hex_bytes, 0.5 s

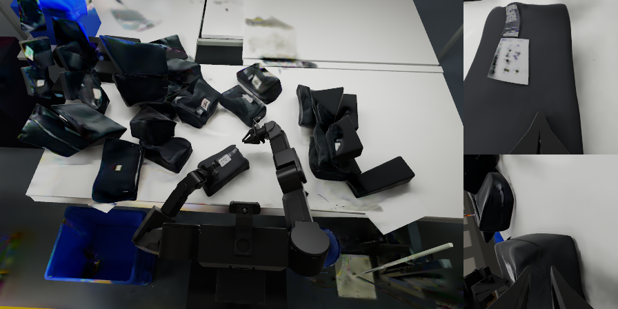R 63 1238 742, -83 56 -9, 55 83 9, 19. L -81 1235 554, 53 68 51, 63 8 -77, 0. Camera 1331, -1 88 47, 100 1 0

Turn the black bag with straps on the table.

8227E18757FE832804CD99686EA73D9098B683FFFF
